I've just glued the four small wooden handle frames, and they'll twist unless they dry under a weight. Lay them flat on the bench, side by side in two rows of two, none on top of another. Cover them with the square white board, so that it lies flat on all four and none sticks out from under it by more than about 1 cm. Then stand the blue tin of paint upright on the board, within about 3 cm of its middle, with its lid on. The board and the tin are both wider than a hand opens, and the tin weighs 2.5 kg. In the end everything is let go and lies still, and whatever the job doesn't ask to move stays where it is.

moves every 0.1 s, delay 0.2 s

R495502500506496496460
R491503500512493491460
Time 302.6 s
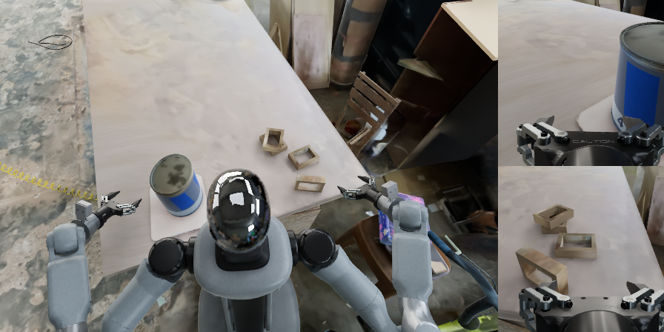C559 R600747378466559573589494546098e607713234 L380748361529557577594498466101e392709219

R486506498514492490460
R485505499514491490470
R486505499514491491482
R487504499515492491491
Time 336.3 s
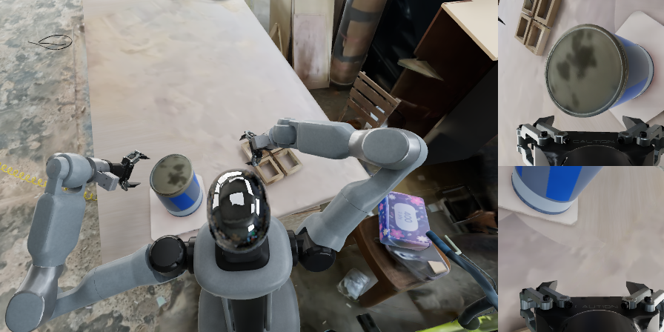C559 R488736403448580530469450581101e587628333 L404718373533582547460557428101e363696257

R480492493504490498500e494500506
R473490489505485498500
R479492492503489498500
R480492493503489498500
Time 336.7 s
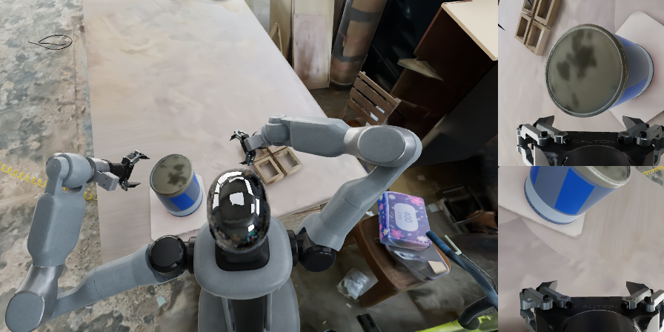C559 R479732400445579526456446572101e584627334 L404718373533582547461557428101e363696257

R474489490505485498500
R479492492504489498500
R480492492504489498500
R474490489505485497500
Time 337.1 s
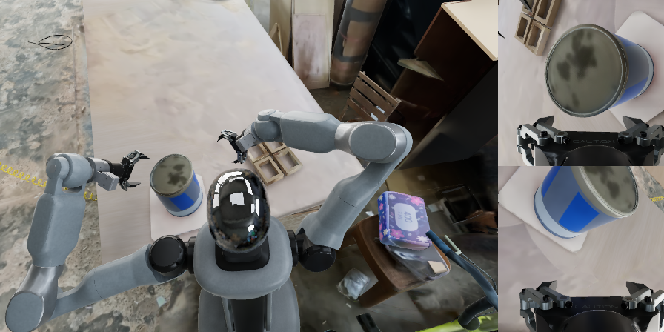C559 R470728398443579522443443559101e578626337 L404718373533582547461557428101e363696257

R479492492503489498500e490500507
R479492493504490499500e491502509
R474490491505486498500
R479491491503489498500
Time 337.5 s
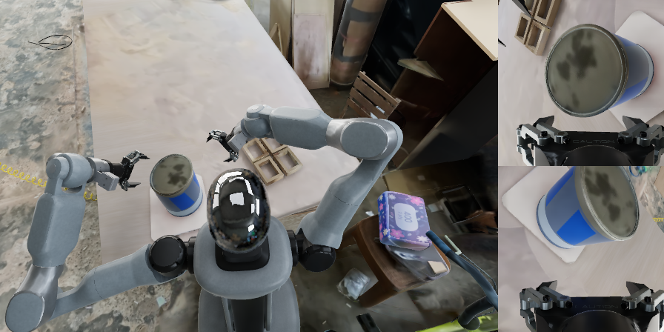C559 R463725395442580518434442547101e573625338 L404718373533582547461557428101e363696257

R479492493503490498500
R474493490505487498500
R476494490504489498500e489506513
R480497492503489498500e493510517
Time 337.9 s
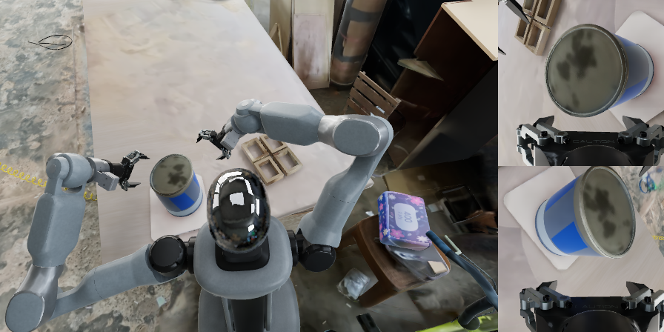C559 R453720392442580513425441530101e569625341 L404718373533582547461557428101e363696257

R480500493503488499500
R481501492503490499500
R485502493502495499500
R488501495e495507511
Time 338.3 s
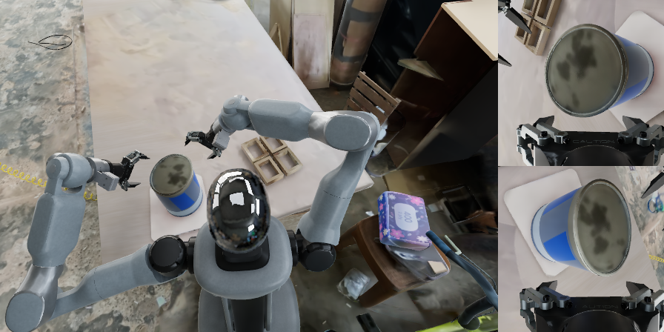C559 R445719390442581508421441516101e565628346 L404718373533582547461557428101e363696257

R490502495e498510513
R492502495
R493502496
R494503496
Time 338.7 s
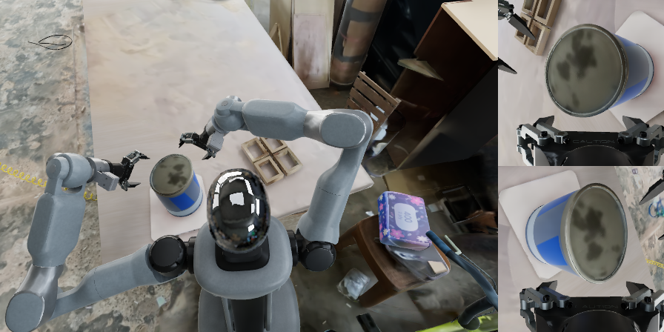C559 R441719388441581508421441514101e563630349 L404718373533582547461557428101e363696257

R495503496e498508509
R495503496e500510511
R495503496
R496502497
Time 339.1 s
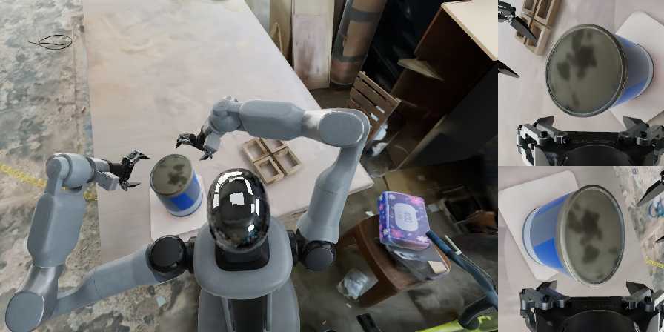C559 R439719387441581508421441514101e562631351 L404718373533582547461557428101e363696257

R498502498
R499503498e499504504
R500504498e500504504
R500503498
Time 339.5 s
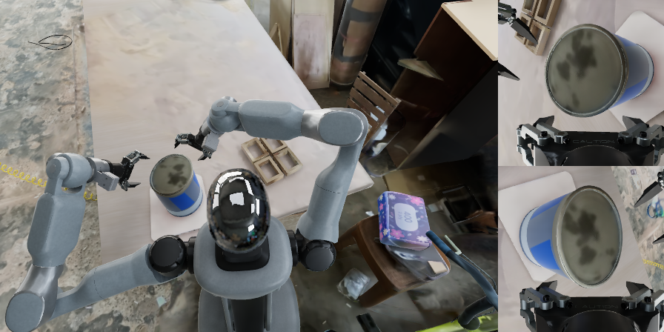C559 R438719387442581509420441514101e562632352 L404718373533582547461557428101e363696257

R501502498
R501502498
R501502499
R500502499
hold
R498509497 L504508502
R496517496 L507516503
R494526494 L511525503
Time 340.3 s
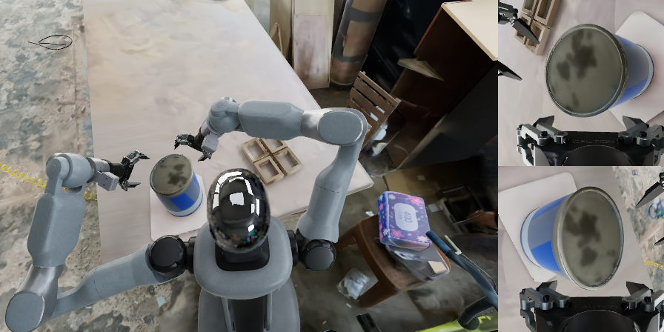C559 R437719387441581508421441514101e562633354 L404718373532582548461557428101e363696256

R494527494e495516517 L512526503
R497519495e499516516 L509518501
R496514493 L507515500
R496512495 L506514501
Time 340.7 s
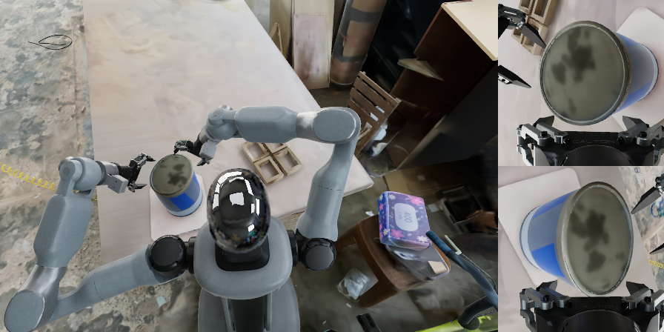C559 R435729385442581508420442514101e560636357 L408726375533582547460557428101e364696255

R496513495 L507514500
R497512496e500513511 L505511500
R498510498e502515513 L505510500
R498505496 L503507500
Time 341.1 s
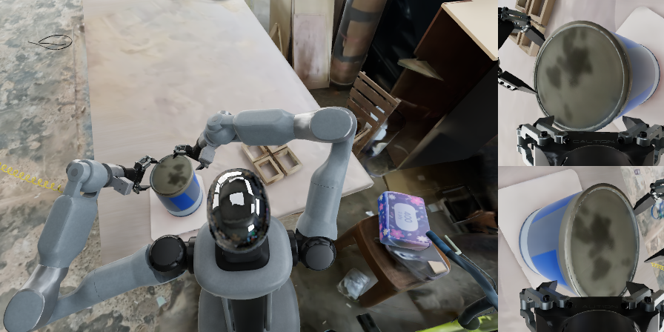C559 R434733385442581509420442514101e559639360 L410731375532582547460557428101e364695255

R498501497 L503504500
R498500498 L503502500
R498500498e501509507 L504502500
R497500498e501511508 L505502501
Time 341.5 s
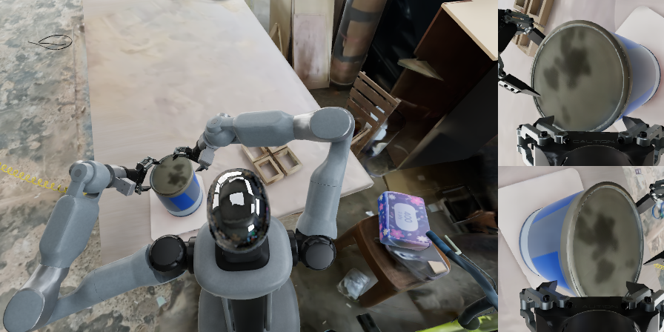C559 R433734384442581508420441514101e560643363 L410732376532582547461557428101e364695255

R497499497 L506501501
R497499498 L506501500
R497498498 L507501500500502499500
R496497497499499501500e502508506 L508501500
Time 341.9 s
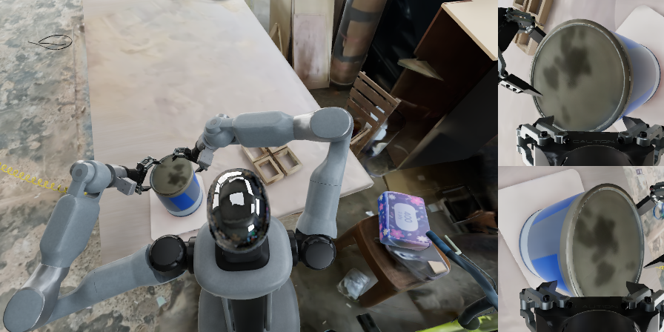C559 R433735383442581508420442514101e560645365 L410732376531582547461556427101e364695255

R496497497e503510507 L508500500
R495497496 L509500500
R495497496 L509500500
R496497497 L509500500501502498500
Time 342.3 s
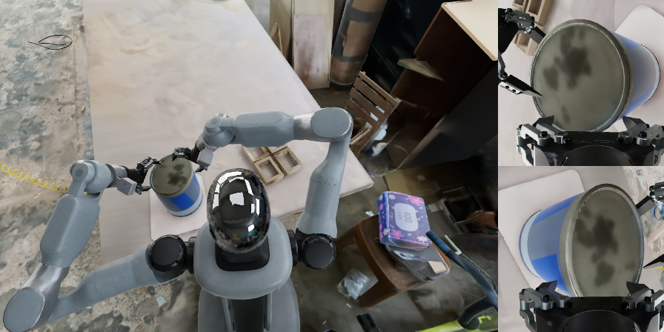C559 R433735383443582507420442514102e561647366 L410732376531583547461556427101e364695255

R496497497 L509500500501503498500
R496497496 L509500500
R496497497 L509501501
R496497497 L509501501
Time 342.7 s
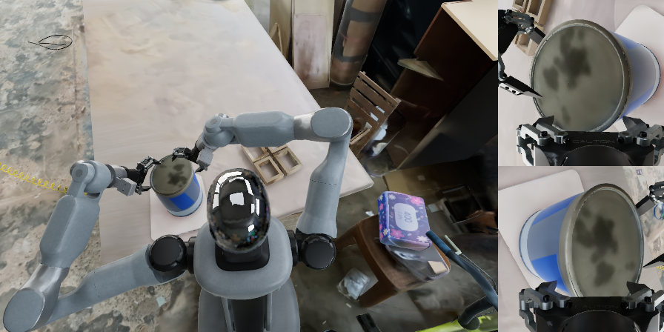C559 R432735383443582507420442515102e561647366 L410732376532582547460557428101e364695255

R496497497 L508500501
R496497497 L508500501
R496497497 L509500501
R496497497 L509500501
R496497497 L508500501
R496497497 L508500501
R496497497 L509500501
R494496494500499502500 L509499500
R493495492 L510498500500502497500
R490493491500498503500 L513497501501503497500
R488491489500497504500e500507505 L516496501501504497500
R487489488500497504500e501509506 L517495502501504497500
R485487488499497505500 L518494503502503496500
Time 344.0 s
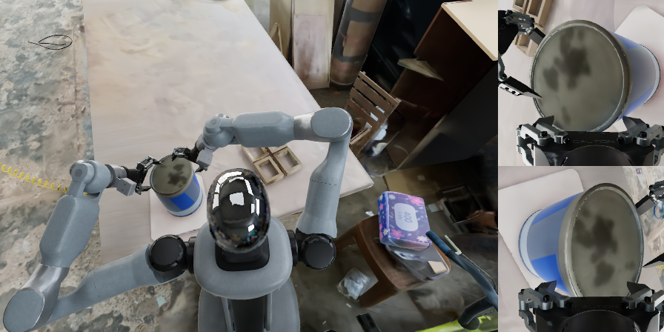C559 R432735383443581508420442514103e561648366 L410732376532582547460557428101e364695255

R484485489499497505500 L517492504503503496500
R483483490499497506500 L517491504503503496500
R483479490500498506500 L517488504503503496500
R483476490500498506500 L517484505503503496500
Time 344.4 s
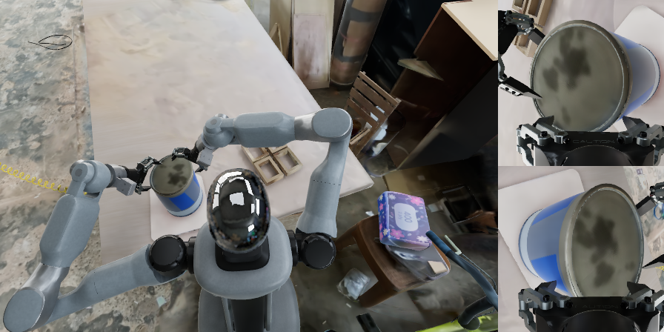C559 R432735383443581508420442514103e562649368 L410732376532582547460557428101e364695255

R483472490500498506500e501502501 L517480505503504496500
R484469490500498506500e502502501 L517477506504504496500
R484468493500499506500 L518477508504504496500
R485469495500500506500 L519477509503505496500
